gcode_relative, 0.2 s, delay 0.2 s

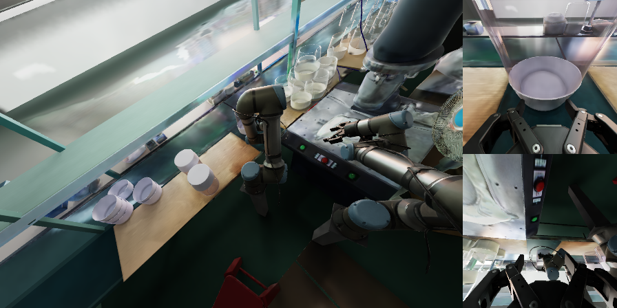R 374 -53 222, 15 69 -71, -98 21 0, 88. L 462 496 45, 27 74 -61, 94 -35 0, 87. Camera -327 -4 966, 41 47 -79, 48 -84 -25

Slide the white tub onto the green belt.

T2 G91 G1 X17.6 Y45.9 Z-0.5 A0.0 B0.0 C0.0 S87.5
